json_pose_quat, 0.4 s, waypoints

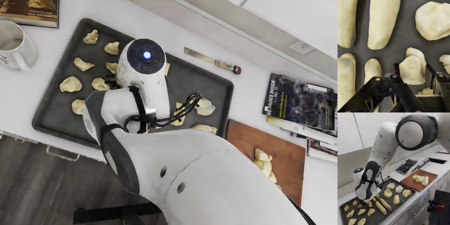R 671 98 31, 14 -4 -99, 17 99 -2, 40. Camera 449 200 724, 19 -32 -93, -7 -95 32
{"arm": {"position": [0.671, 0.098, 0.031], "rotation": [0.070, 0.084, 0.994, -0.014], "gripper": 0.040}}

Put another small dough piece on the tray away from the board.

{"arm": {"position": [0.683, 0.101, 0.023], "rotation": [0.080, 0.084, 0.993, -0.006], "gripper": 0.055}}
